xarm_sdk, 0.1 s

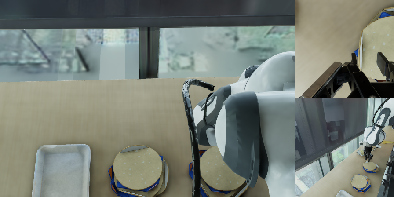R 556 -49 58, 0 0 -100, -80 60 0, 39. Camera -10 190 1211, 53 0 -85, -1 -100 0
arm.set_servo_cartesian([556.1, -48.6, 58.3, 179.8, -0.2, -126.5])
arm.set_gripper_position(376)

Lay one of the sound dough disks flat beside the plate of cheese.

arm.set_servo_cartesian([557.8, -48.2, 53.8, 179.8, 0.0, -126.5])
arm.set_gripper_position(378)
